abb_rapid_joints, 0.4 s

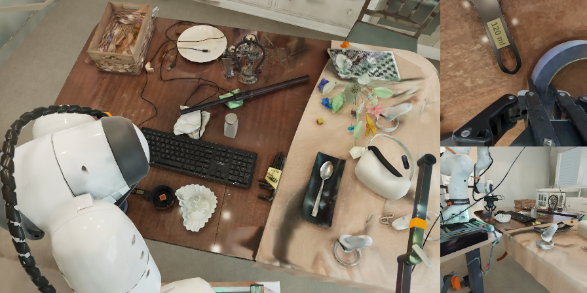R joints 19 26 8 -145 -19 170 -14, 371 227 24, -3 0 -100, -85 52 2, 16. Camera 34 -129 1065, 45 1 -89, 0 -100 0
MoveAbsJ [19.4,25.7,7.8,-144.7,-18.6,170.2,-13.9], vmax, fine, tool0;
g_MoveTo 16.3;

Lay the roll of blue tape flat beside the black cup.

MoveAbsJ [21.7,27.4,5.9,-142.4,-20.0,170.9,-11.7], vmax, fine, tool0;
g_MoveTo 0.0;
